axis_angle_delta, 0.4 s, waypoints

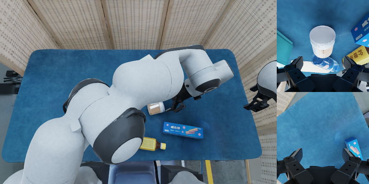R 375 -452 277, 0 0 -100, -87 49 0, 85. L 397 -133 111, -21 62 -76, -95 -30 2, 85. Camera 154 5 838, 37 0 -93, 5 -100 2

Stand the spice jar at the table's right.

right position: -0.1 0.1 0.0
left position: -0.6 2.6 -7.8; rotation: 0.96 -0.12 -0.25 2.6
